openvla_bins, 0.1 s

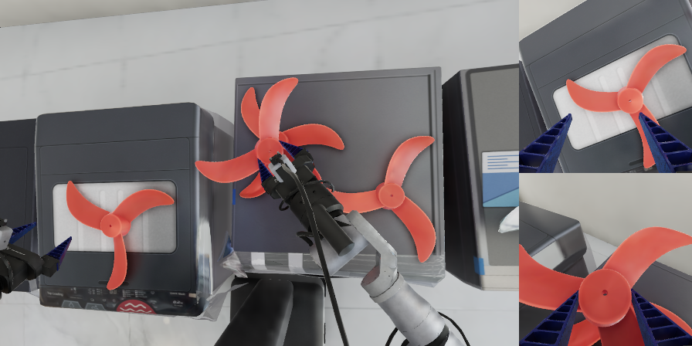R 28 -51 746, -51 -66 56, 77 -64 -6, 67. L -476 136 688, 21 -47 86, 93 36 -3, 88. Camera 894, -20 -6 -98

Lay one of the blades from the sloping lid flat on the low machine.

138 123 129 129 128 134 64 130 130 131 128 128 128 218
